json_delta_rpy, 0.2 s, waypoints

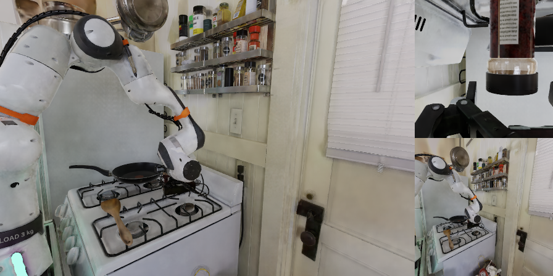R 536 205 145, 23 94 -26, -97 24 0, 73. Camera 76 -645 464, 63 75 -17, 77 -64 3

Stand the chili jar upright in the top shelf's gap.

{"arm": {"position": {"x": 1.7, "y": 1.3, "z": -3.2}, "rotation": {"roll": -0.9, "pitch": 0.0, "yaw": -0.9}}}
